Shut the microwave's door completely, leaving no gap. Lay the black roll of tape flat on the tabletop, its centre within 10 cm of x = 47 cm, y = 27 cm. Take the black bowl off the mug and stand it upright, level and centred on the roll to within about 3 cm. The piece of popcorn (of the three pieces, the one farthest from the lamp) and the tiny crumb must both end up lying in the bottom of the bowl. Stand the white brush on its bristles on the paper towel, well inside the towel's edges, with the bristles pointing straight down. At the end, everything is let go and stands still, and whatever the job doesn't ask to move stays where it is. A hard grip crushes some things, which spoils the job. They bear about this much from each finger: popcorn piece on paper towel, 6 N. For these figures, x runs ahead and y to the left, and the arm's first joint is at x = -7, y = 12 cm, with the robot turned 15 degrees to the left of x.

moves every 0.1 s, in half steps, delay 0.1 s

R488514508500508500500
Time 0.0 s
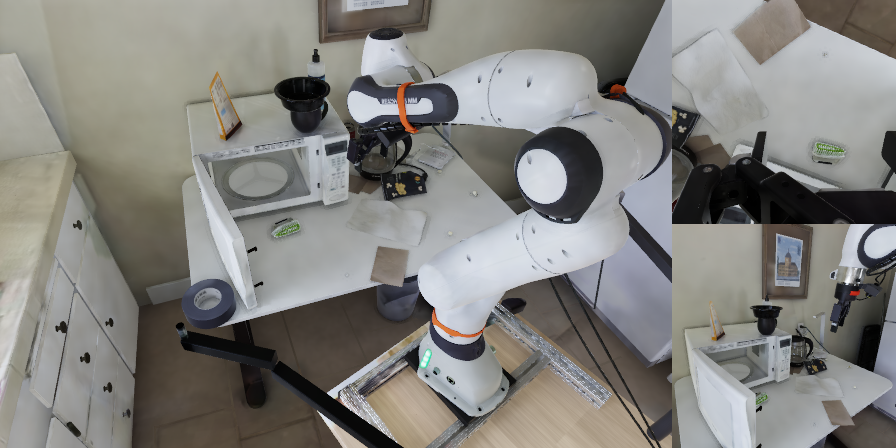C542 R522659480498599514424508436088e584577369

R478526517498516501500
R460546530498528501500
R445560540497536503500
R451552538496532501500
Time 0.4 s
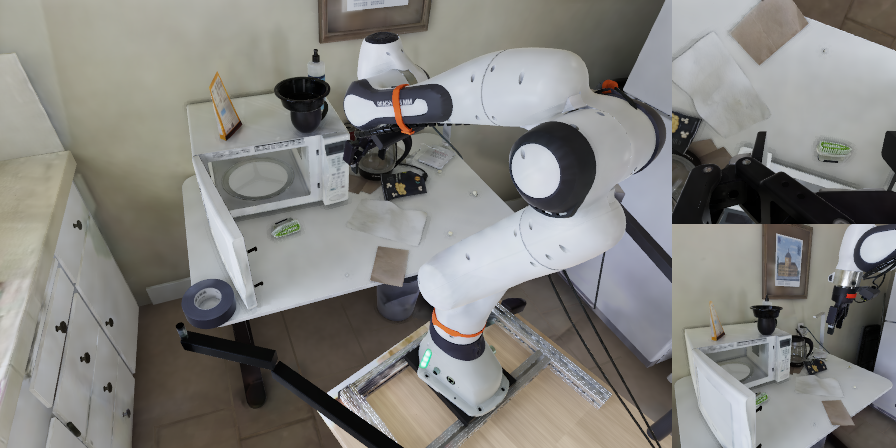C542 R519663482499599514419507442088e581575371

R448552543496534501500
R444550549497538503500
R444546549497538503500
R441552551495540504460
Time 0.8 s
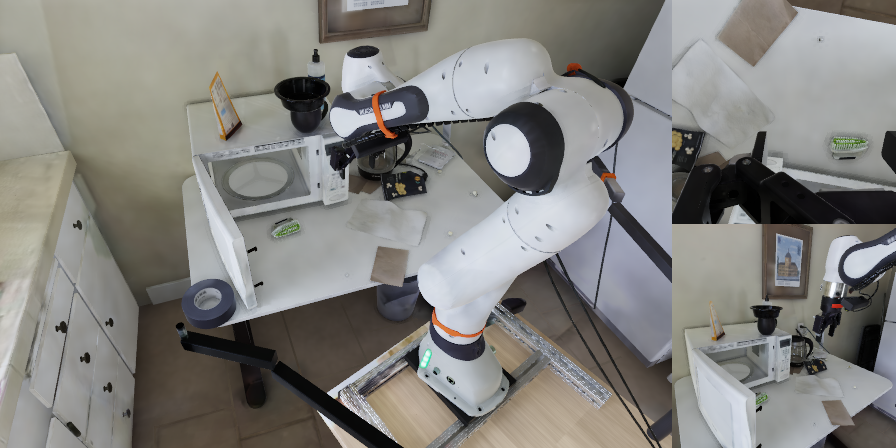C542 R512671486501599513410507456088e574573381

R438556554495542504460
R441552551495538504460
R440556553495540504460
R436558554495542504462
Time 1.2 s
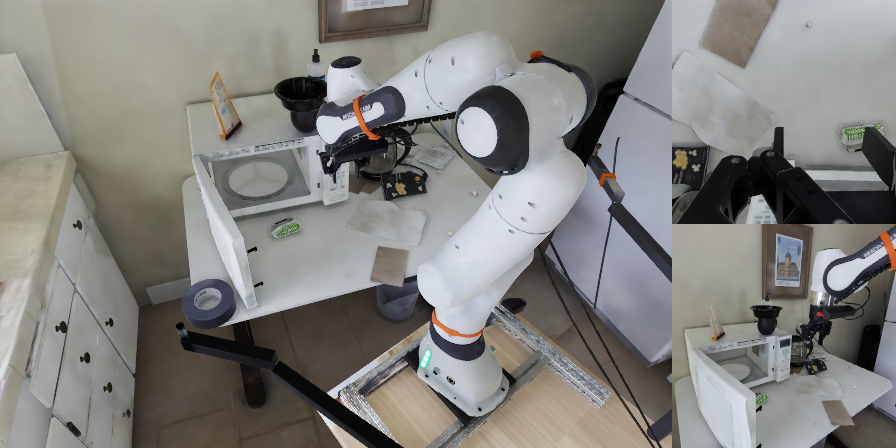C542 R505679492502599512404505473059e567572391

R441552551497538503473
R438556554497540503483
R438558557497540503493
R444552554498538501500
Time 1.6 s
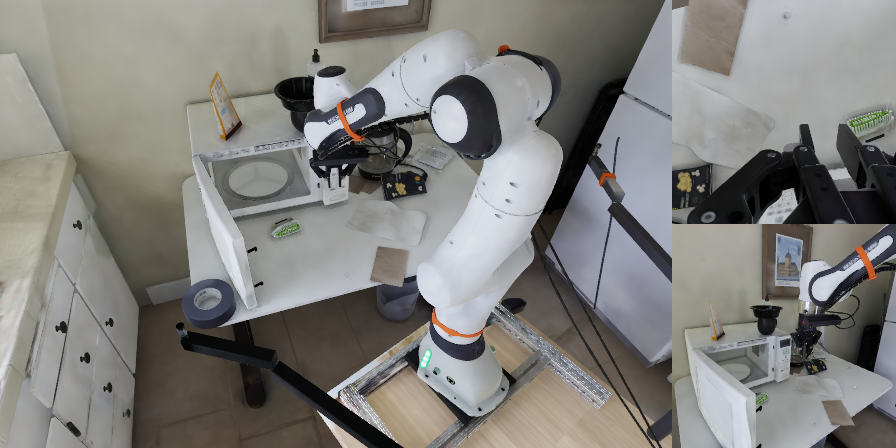C542 R497688497502600509400503492026e559574402

R442556559498538501500
R441558560498540501500
R445554556498536501500
R441558557499538498500
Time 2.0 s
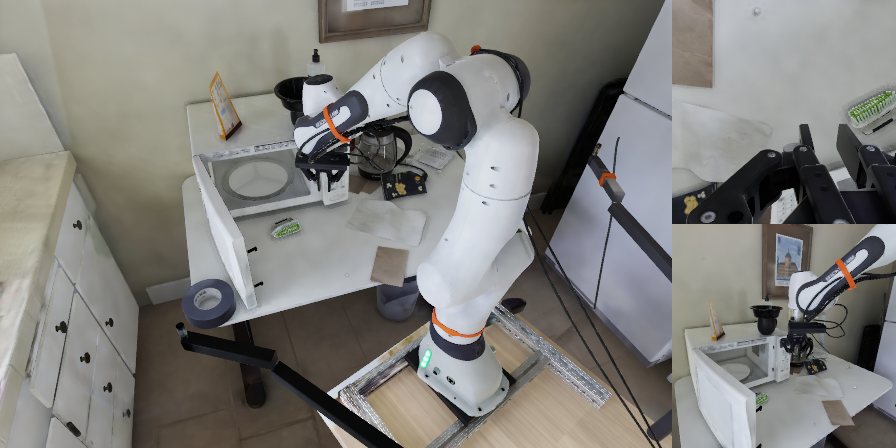C542 R490696503502600507401502511027e553577413

R437560558499540498500
R438554554499536498500
R437558555500538500500
R438560557500540500500
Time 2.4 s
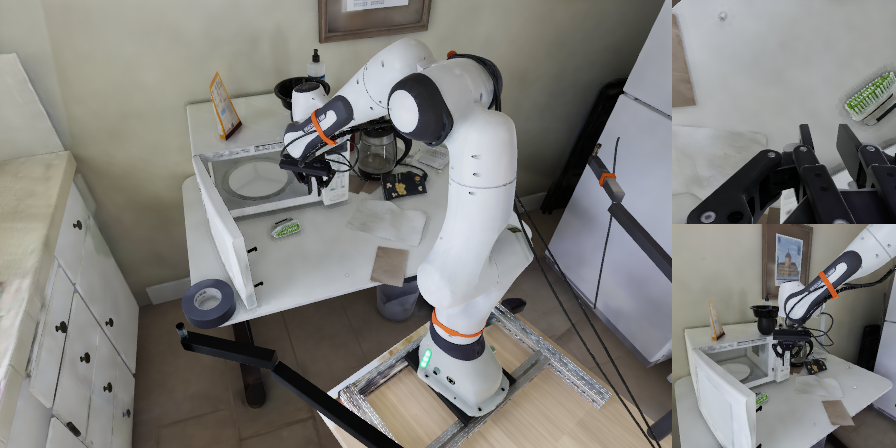C542 R482705509503600504405501530027e546583424

R445554556500536500500
R442558559500538500500
R438560560499540498500
R441556554499538498500
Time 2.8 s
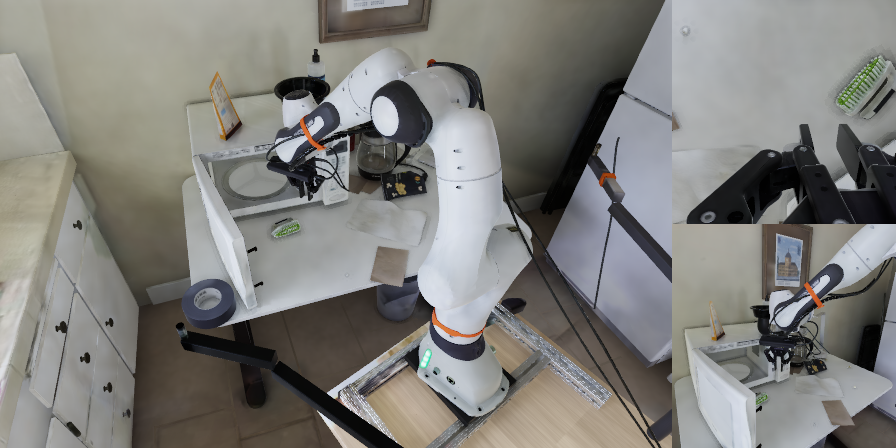C542 R475714514503600503412501547027e539590432

R438558554497538500500
R437560553497540500500
R443554547496538501500
R439556548494540500500
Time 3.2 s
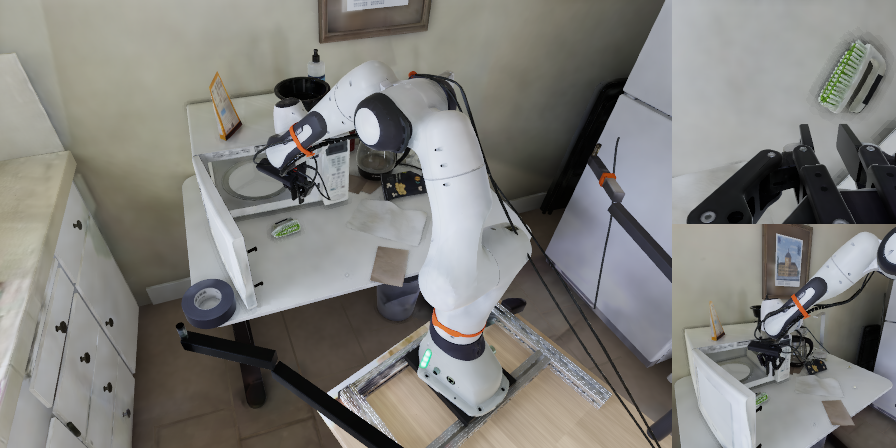C542 R467722521503600503422500562027e533599439

R439556546493540501500
R440552544493538501500
R454538535496528501500
R460532530496524501500
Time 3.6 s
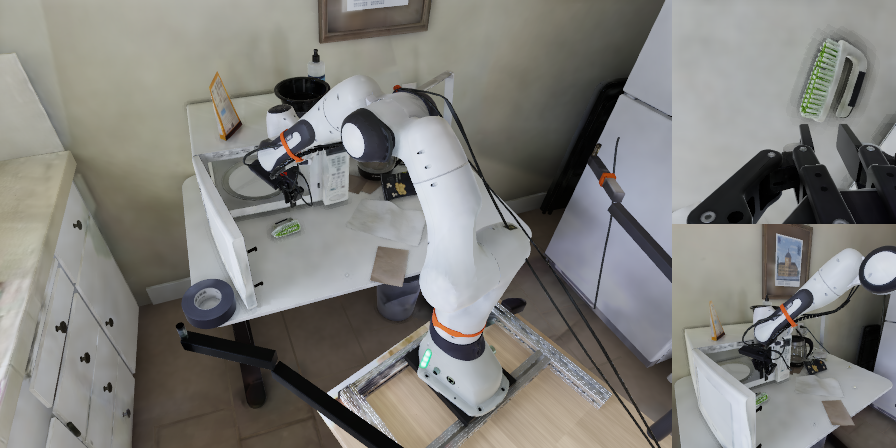C542 R460731526502600500434501575027e527609444

R464524526497522500500
R467518523496520501500
R469516519496518501500
R473514518494516500500
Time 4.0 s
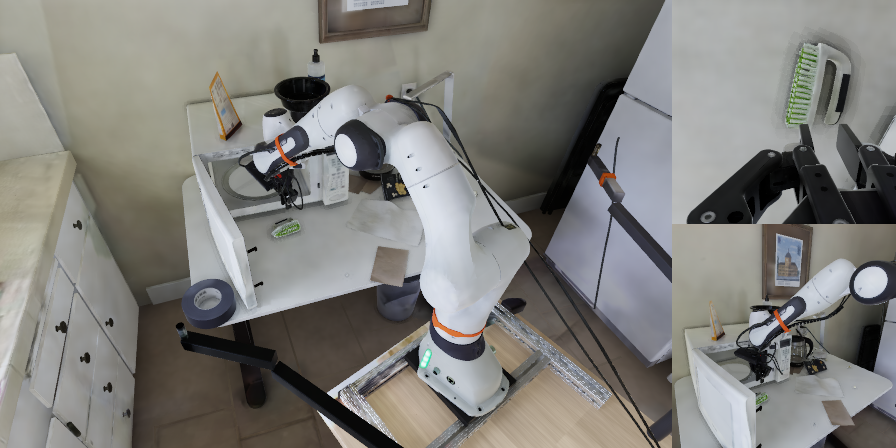C542 R456735530501600500441501581027e524616447

R478512514496514498500
R478512514497512500500
R478510511497512500500
R480510510497512500500
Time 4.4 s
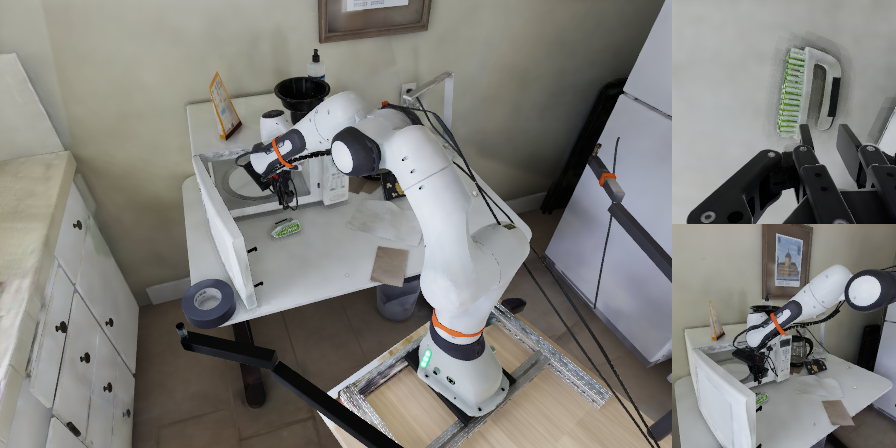C542 R453738532501600499446501584027e522621448

R484506509497510500500
R487502506497508500500
R491498502497506500500
R493496501496504498500
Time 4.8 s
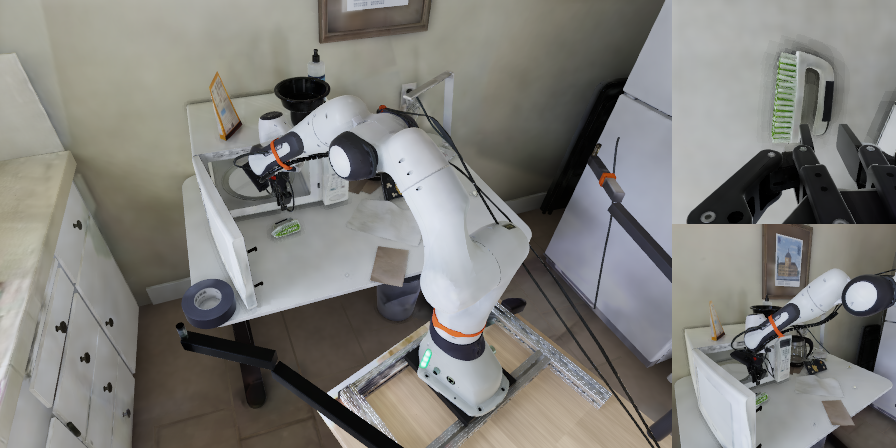C542 R452740533501600499449501586027e521624449

R494494500496504498500
R494494500
R494496500
hold
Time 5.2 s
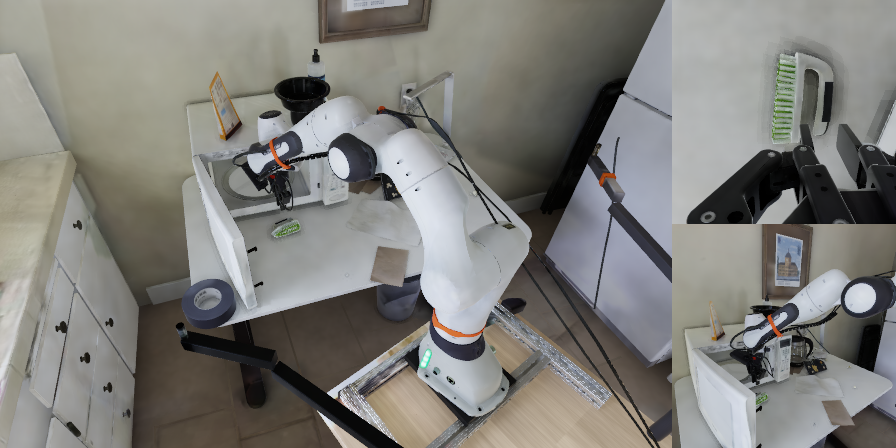C542 R451739533502600498450502586027e520624449

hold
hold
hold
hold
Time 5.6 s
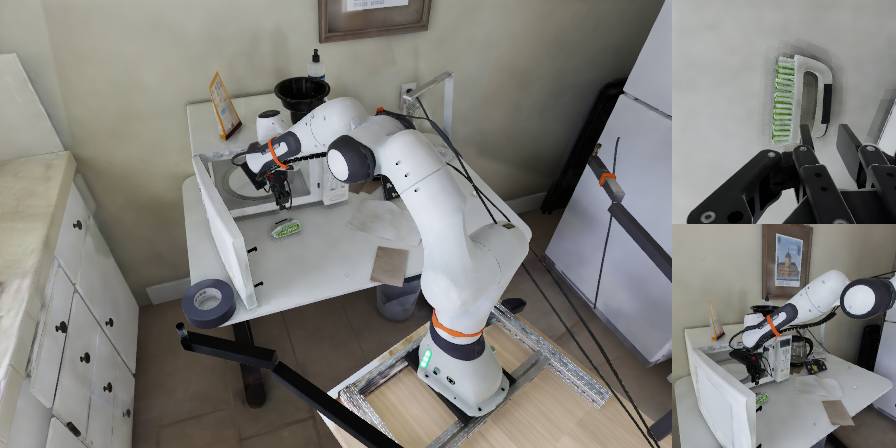C542 R451739533502600498450503587027e520626449

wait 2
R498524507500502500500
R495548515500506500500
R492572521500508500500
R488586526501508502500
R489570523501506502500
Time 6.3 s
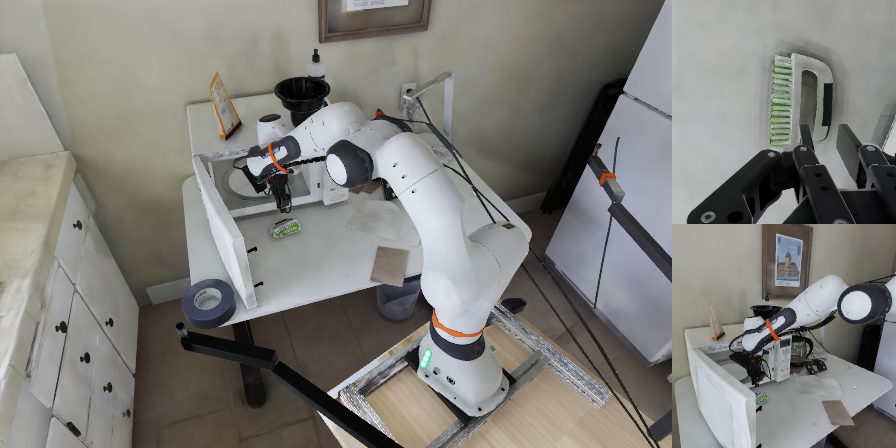C542 R451746534502600497453504588027e519631450

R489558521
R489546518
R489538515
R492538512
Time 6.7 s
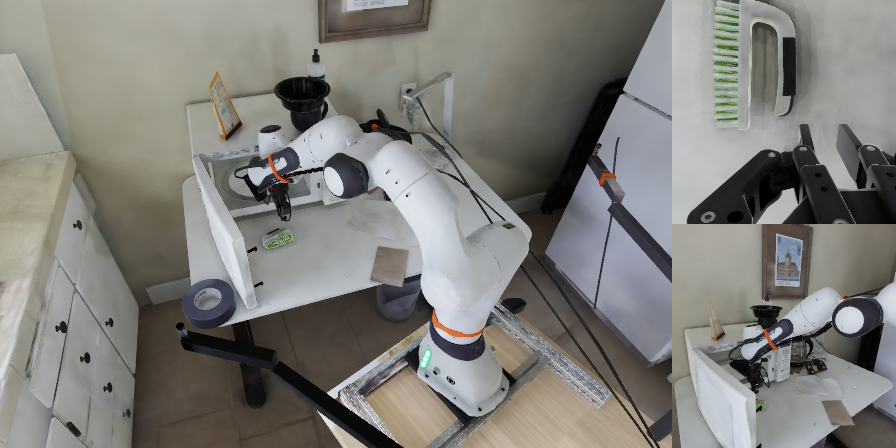C542 R451754535503600496454505589027e517638452

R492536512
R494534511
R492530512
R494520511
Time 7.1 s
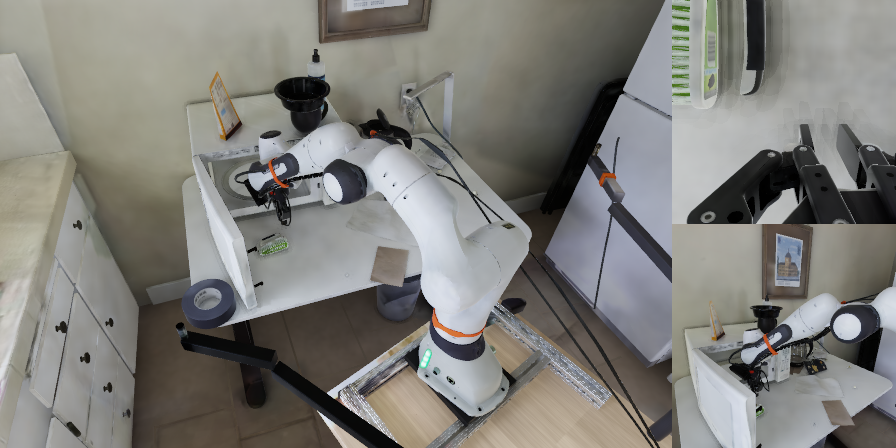C542 R450759535503600496454505589027e517642452

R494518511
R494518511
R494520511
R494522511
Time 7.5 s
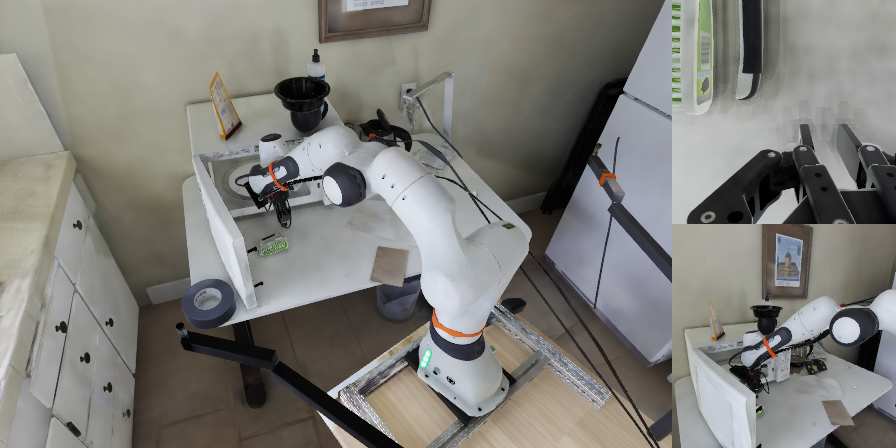C542 R450761535503600496454505589027e517645453

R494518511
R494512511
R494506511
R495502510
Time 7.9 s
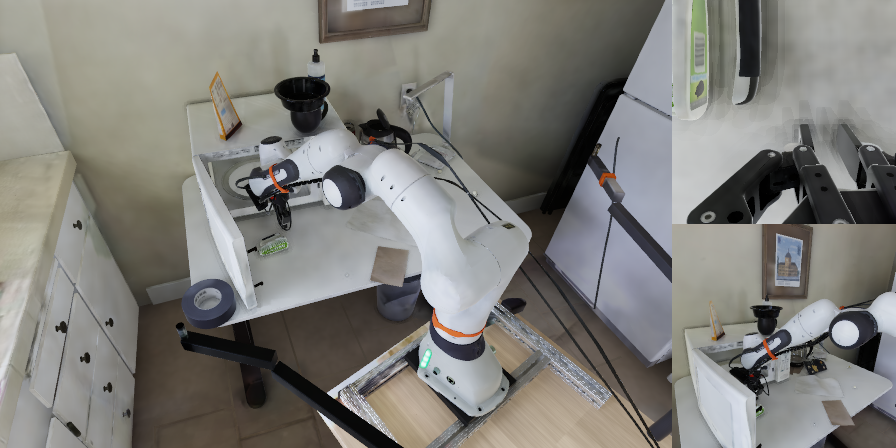C542 R450763535503600496454505589027e517647453

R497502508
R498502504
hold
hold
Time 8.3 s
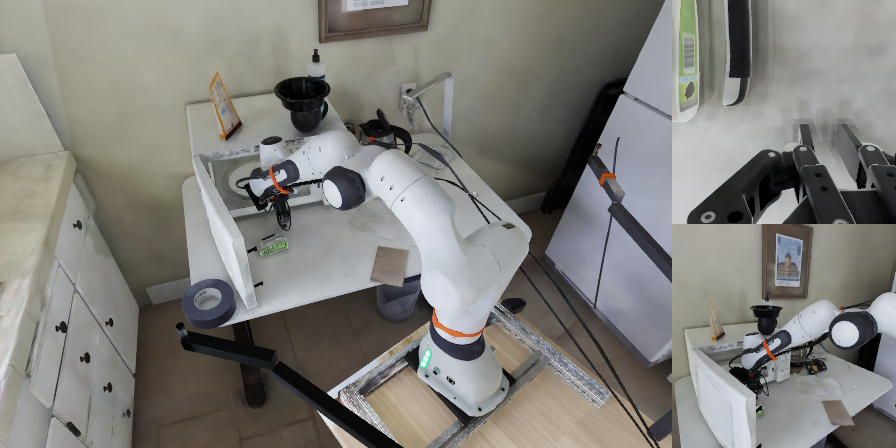C542 R449764536502600498454503589027e517647453

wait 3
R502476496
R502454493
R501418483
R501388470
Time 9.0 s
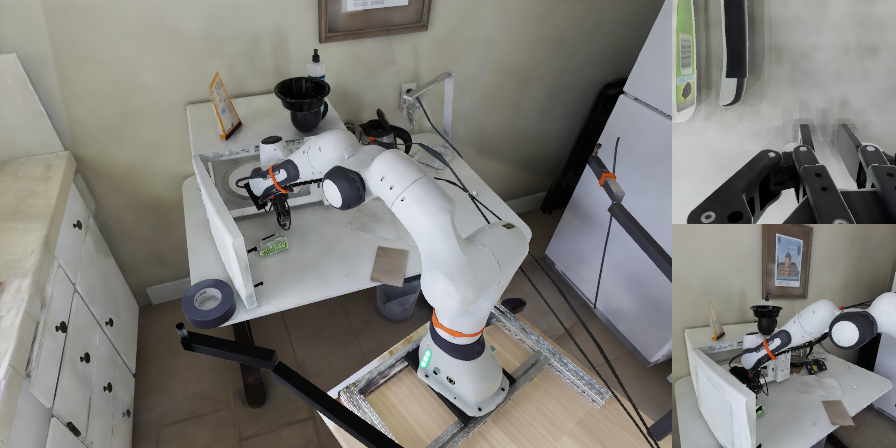C542 R449762537501600499454502589027e517646453

R490380437490502495500
R480382408485502492500
R481412400484502490500
R485442410486500491500
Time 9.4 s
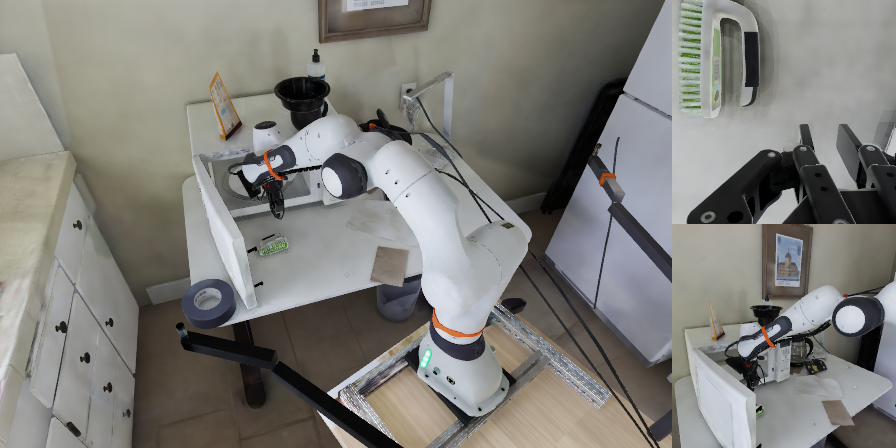C542 R444747533501600497455503589027e516636450

R493468426488500492500
R502482442488500492500
R507486454489500494500
R507484459490500495500
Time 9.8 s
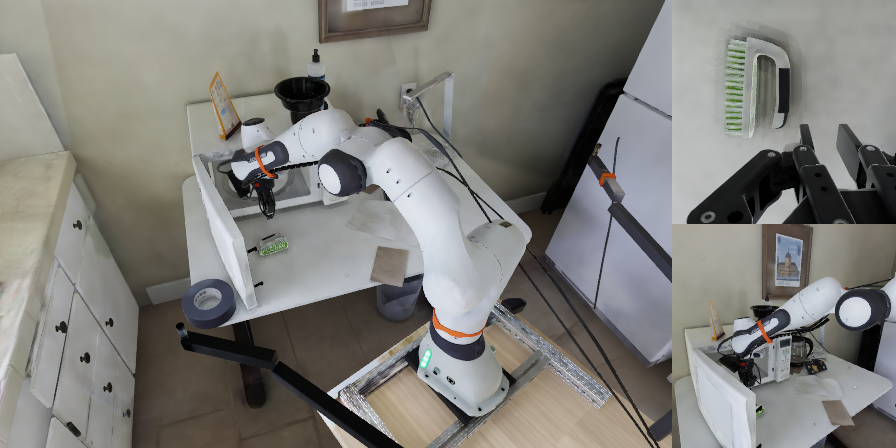C542 R440743525503600493455507589027e514632447

R504482462490500495500
R501480462492500494500
R501478462493500495500
R499478466493500495500
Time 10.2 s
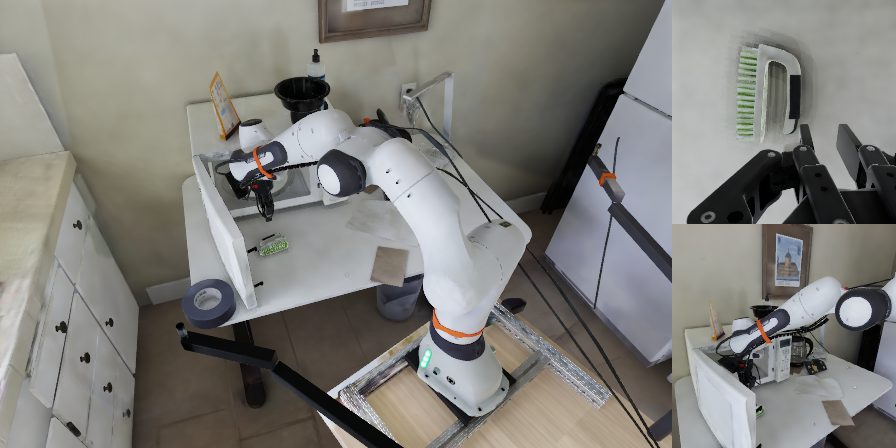C542 R440743522504600491456510589027e514631446

R505480472495500497500
R509482476495500497500
R510484481495500497500
R510484481495500497500
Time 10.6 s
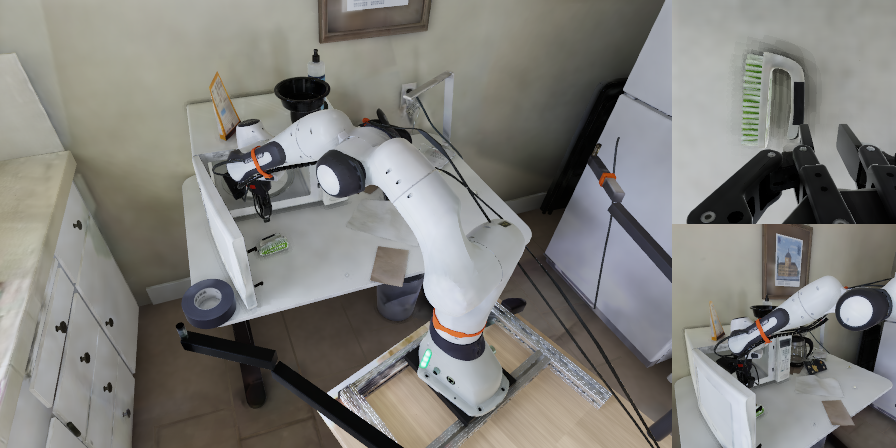C542 R439742520505599491456510589027e513631446

R510484481495500497500
R508484482
R507488486
R506494492
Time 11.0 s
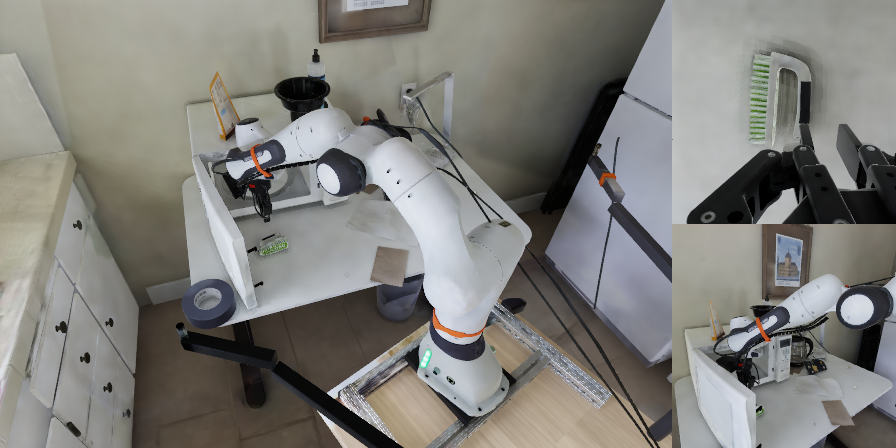C542 R439741519506599489456512589027e513630446

R505500496
R504504499
R501504502
R500502503
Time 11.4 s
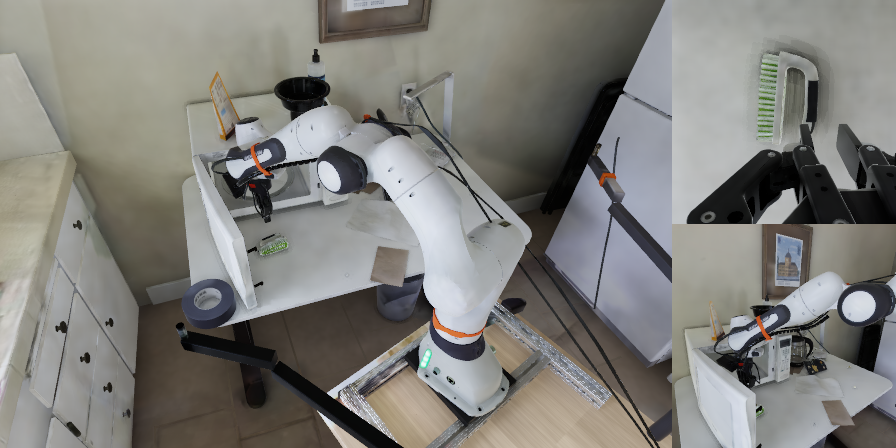C542 R440740517506599488456513589027e514628445

R498500504
R497500505
R497500505
R497500505
R497500505
R495500504
R495502504
R497502503
R498502504
R498502504
hold
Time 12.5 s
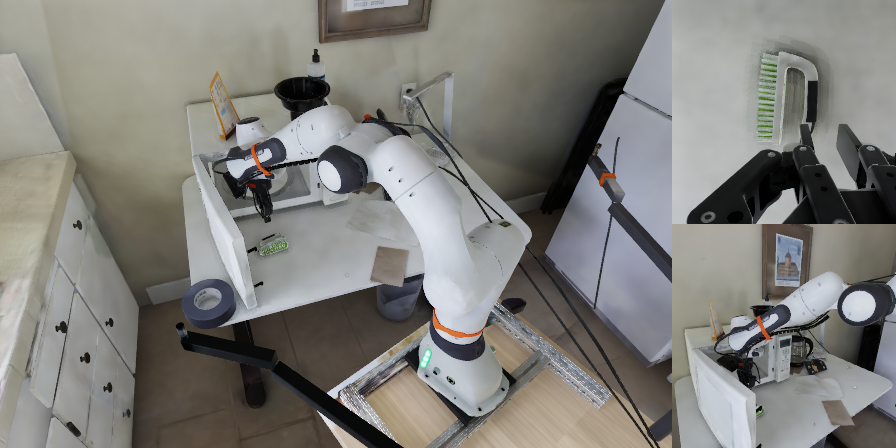C542 R440740518506599488456513589027e514628445

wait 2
R500526497503502500500
R502552490505504503500
R504574486508504503500
R507586478507504502500
R506566479506504500500
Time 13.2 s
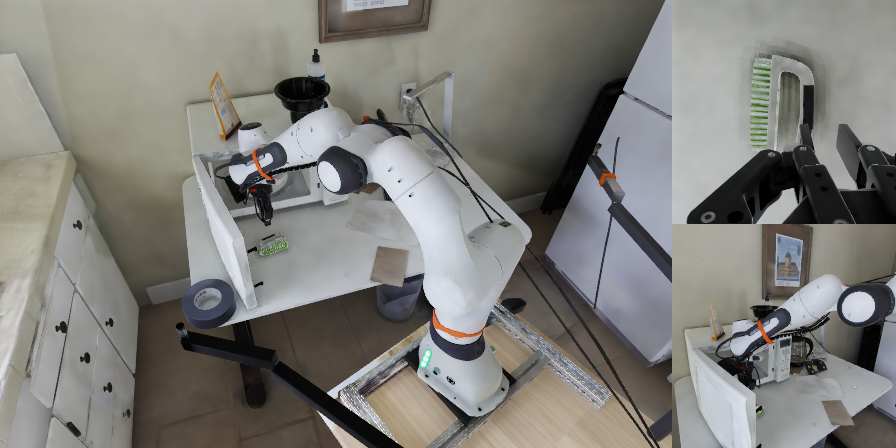C542 R440746518504600491457510590027e514629445

R504552483
R504540489
R506536492
R506538495
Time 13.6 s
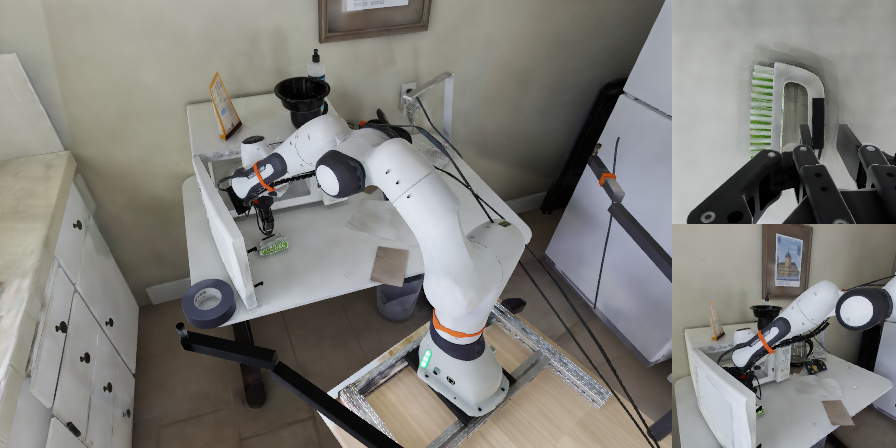C542 R440754516503600492458508590027e513631446

R506540495
R506538495
R505534496
R503524497
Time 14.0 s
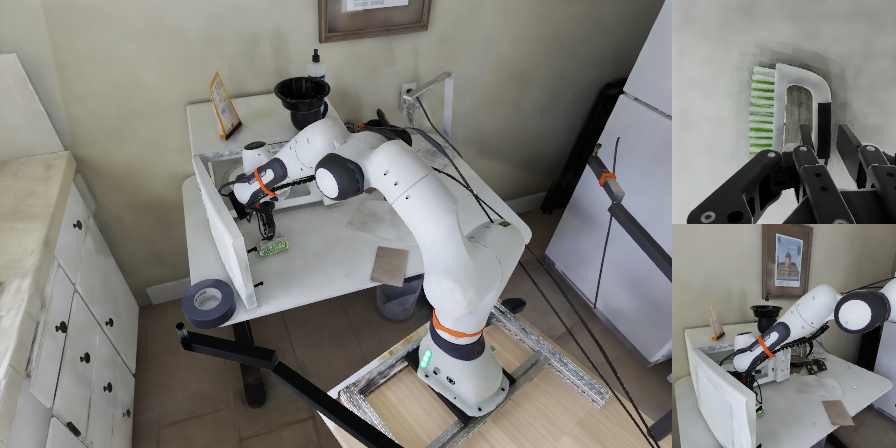C542 R440758515503600492458508590027e512633446

R502522499
R499522498
R499524498
R499526498
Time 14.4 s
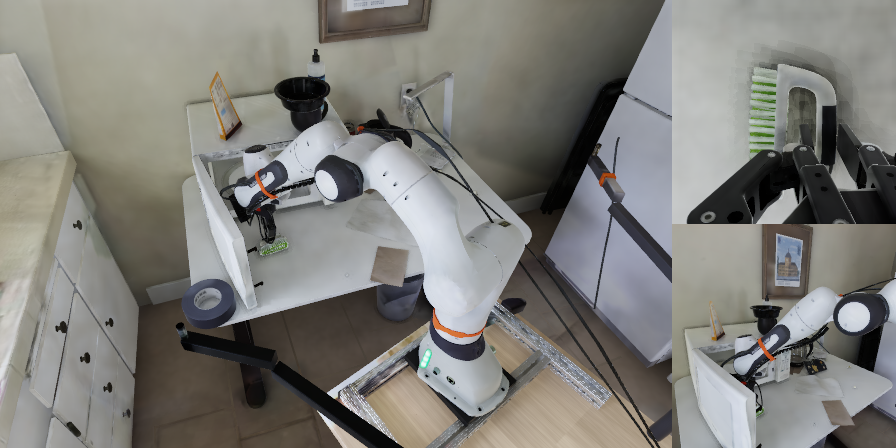C542 R441761515503600492458508590027e512635446

R499520498
R497516500
R496510501
R497508503
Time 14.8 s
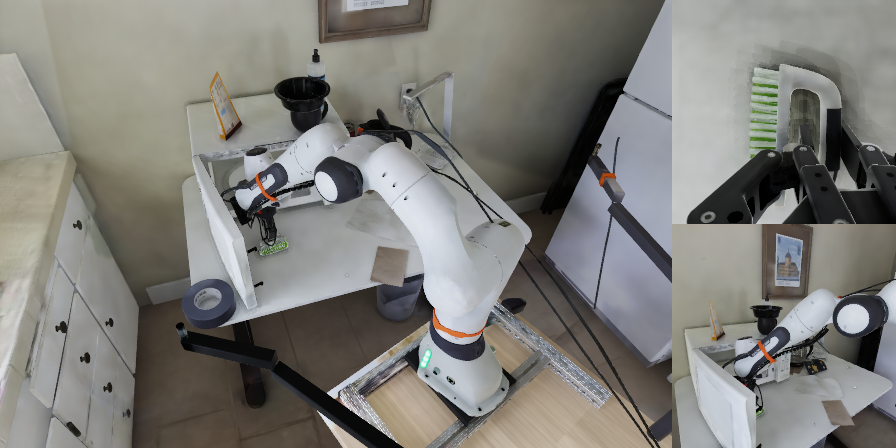C542 R441762514503600492458509590027e512636446

R497508503
R497508503
R497508503
R498506501
R498504501
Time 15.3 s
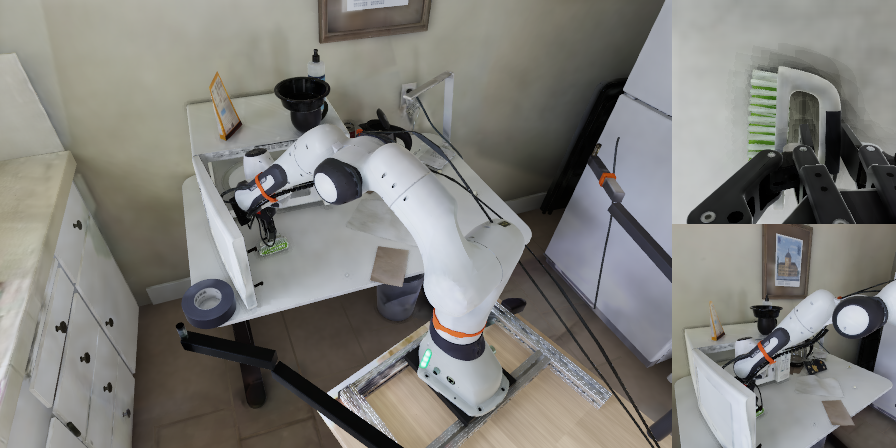C542 R441763514503600492458508590027e511636446

hold
hold
hold
hold
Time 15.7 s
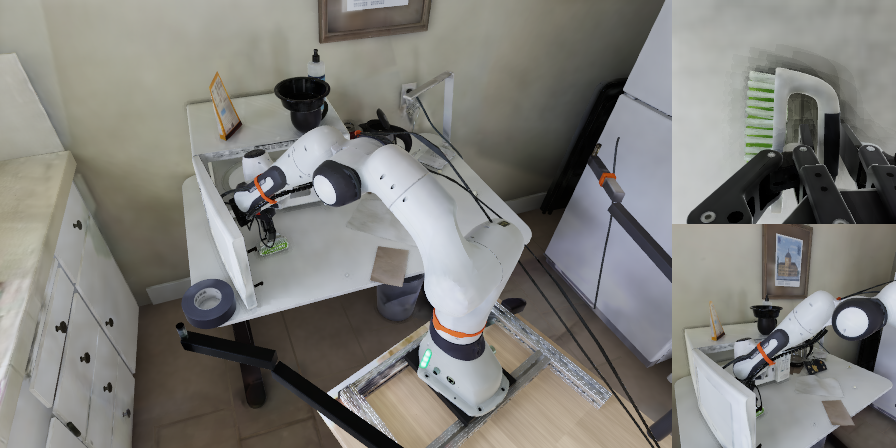C542 R441764515504600493458508591027e511637446

hold
hold
hold
R502498499500498500474
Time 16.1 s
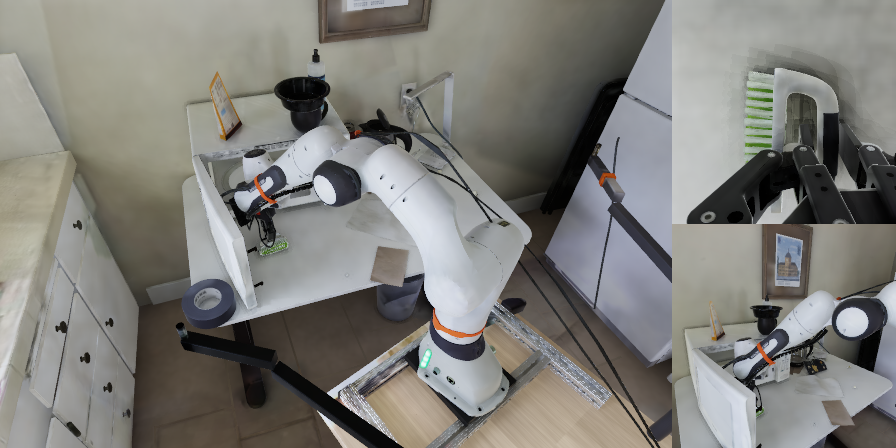C542 R441764515504600493459508591027e511637446

R502498499500498500474
R502498499500498500478
R502498499500498500484
R502498499500498500484
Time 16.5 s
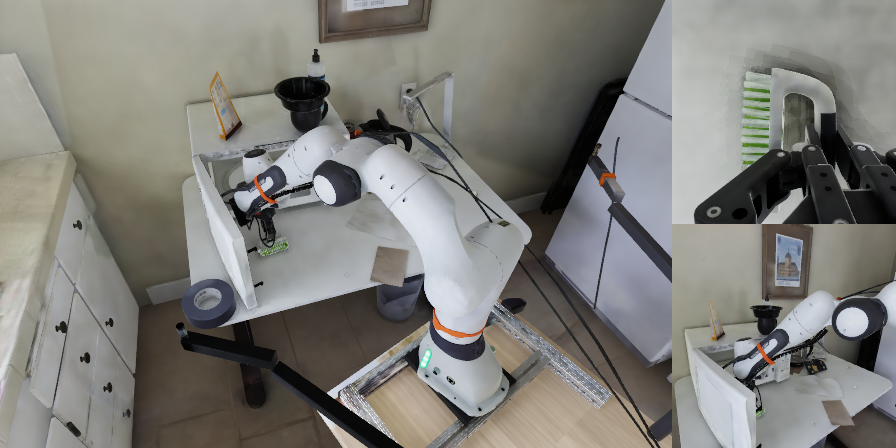C542 R441764515503600493459508591016e511637446

R502498499500498500484
hold
hold
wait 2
R506470500501498504490
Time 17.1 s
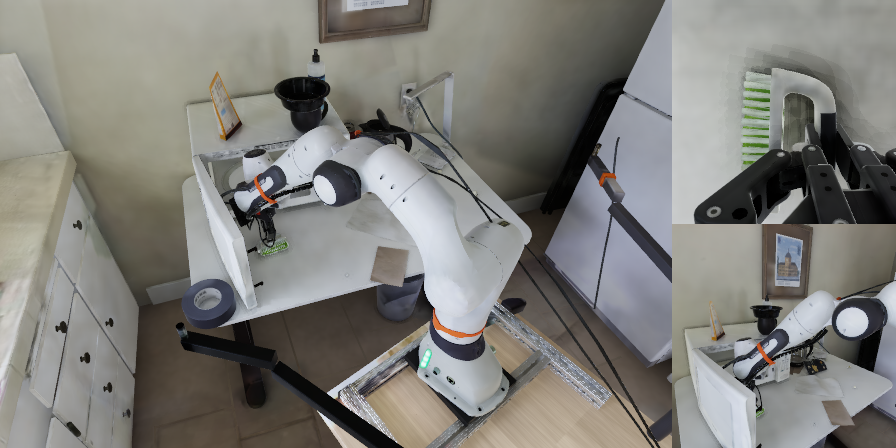C542 R441764515503600493458508590016e511637446

R510442502505494509490
R534412508510488518490
R560392508514482525490
R589404507515478532490
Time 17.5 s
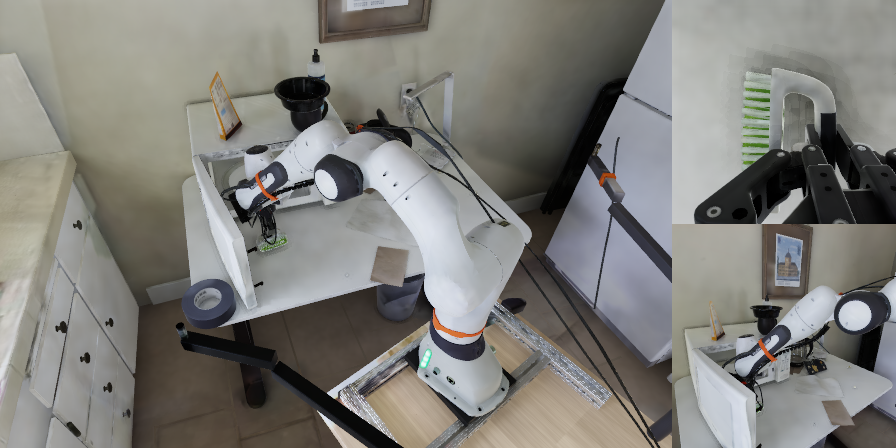C542 R440758518498600499454500589016e513631445

R606422500515476532490
R596448488510480526490
R595464483511480525490
R589470486514478528490
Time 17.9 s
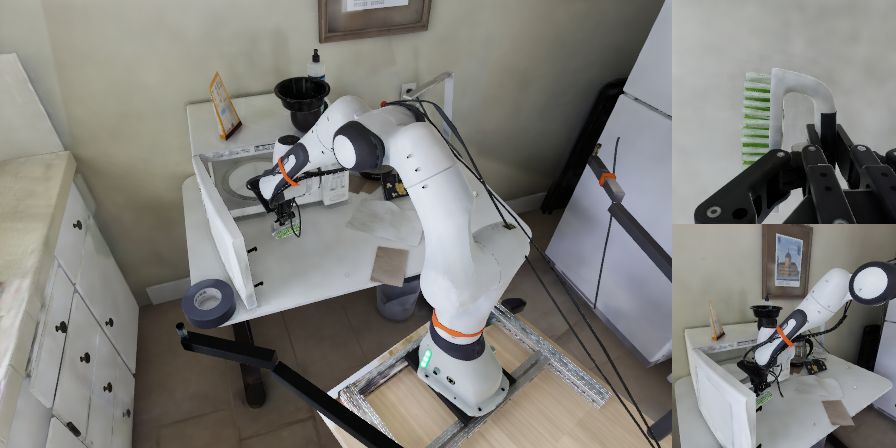C542 R452748523483598507446485583016e524616447

R572474488511480525490
R578474495512480526490
R582470502515478529490
R568470502512482526490
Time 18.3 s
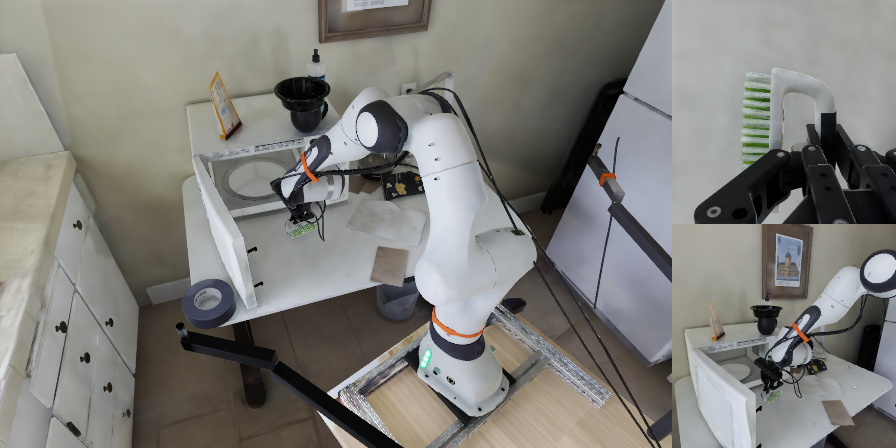C542 R464747524470595511440472575016e538610451

R575470506514480528490
R576470511517480528490
R559472509515482527490
R564478516515482529490
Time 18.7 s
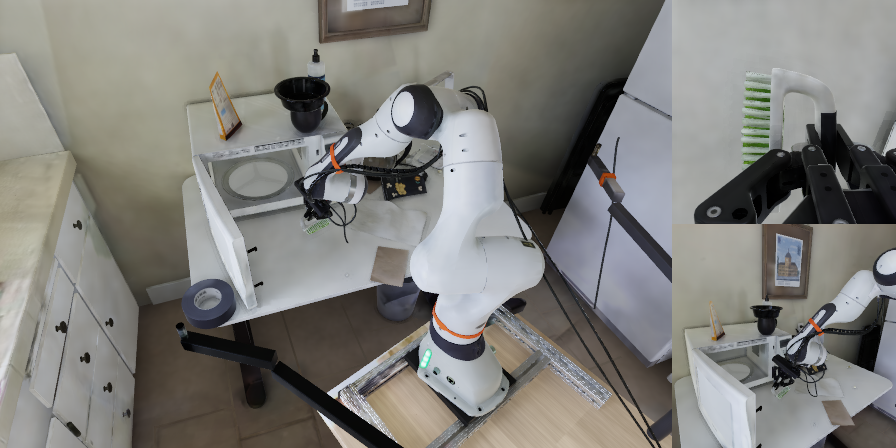C542 R476744525457589514437459566016e557609457

R564480521518478532490
R550480520518482530490
R556478528518482532490
R562476531520480535490
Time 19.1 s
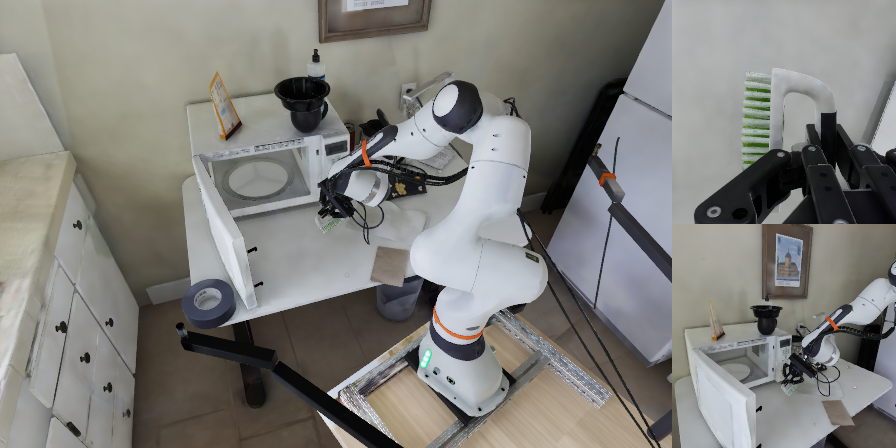C542 R488742527445582515437448557016e580614460

R546476529518482532490
R556474531518480535490
R560472532519478537490
R549470532518482532490
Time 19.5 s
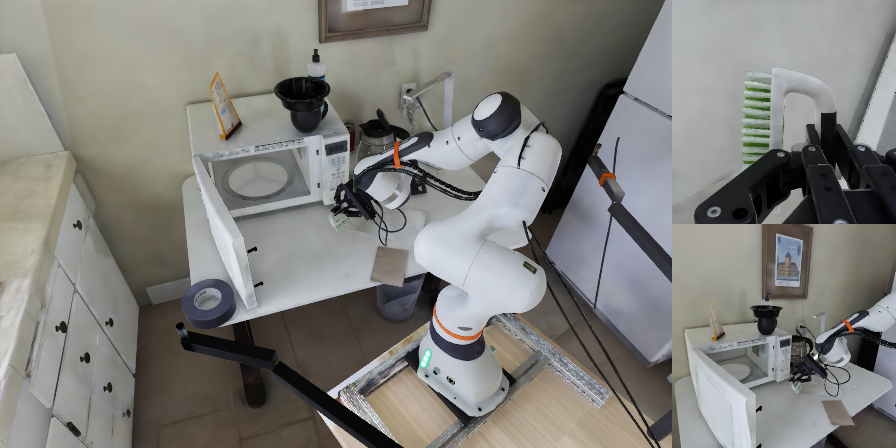C542 R498741529434573515439435546016e601624458

R560468538519482537490
R565470541520480538490
R555472542518482532490
R566474545520482535490
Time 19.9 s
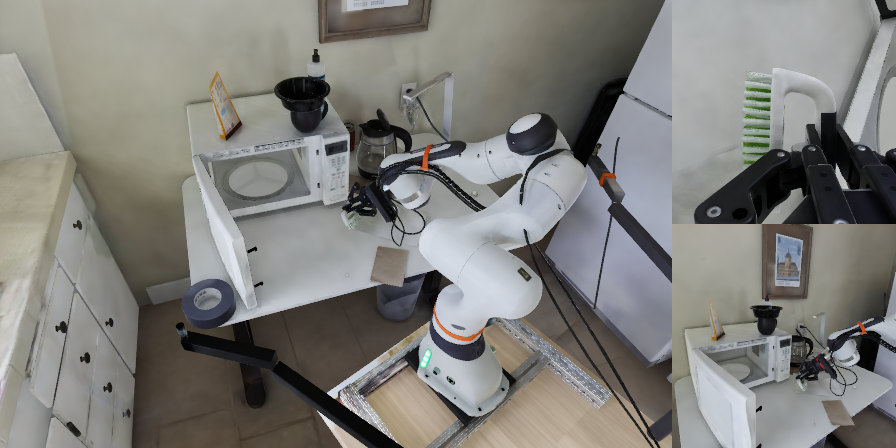C542 R508739531423562513444424535016e618636451

R572474546522482537490
R562476544518484532490
R572480546519484534490
R579486548520482535490
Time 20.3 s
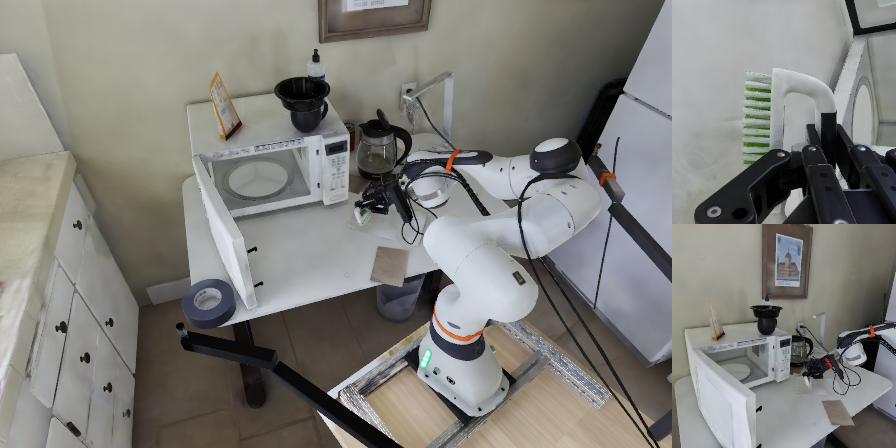C542 R518738534414550509453415523016e629648444

R571488544519484531490
R581496546519484531490e508574485
R586500544519482534490e496566498
R579500542516484531490
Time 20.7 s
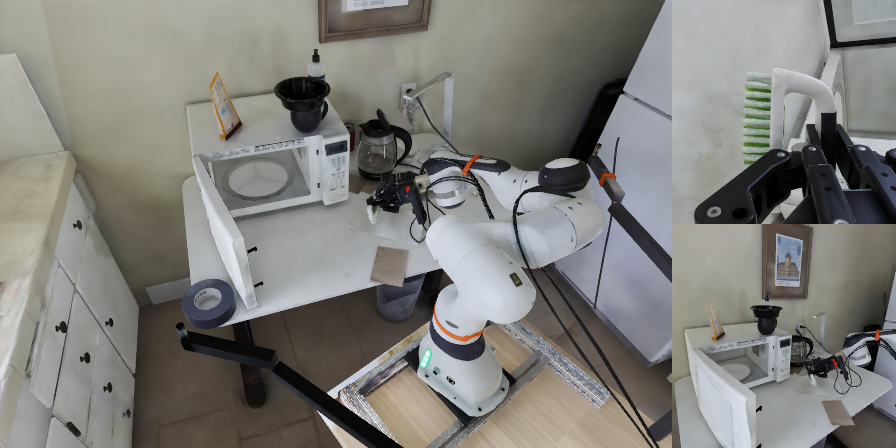C542 R528738537407537504464407512016e633658439

R582510542517486528490
R574520539515486527490e465546533
R564526537513488523490e456540544
R545524533509492516490
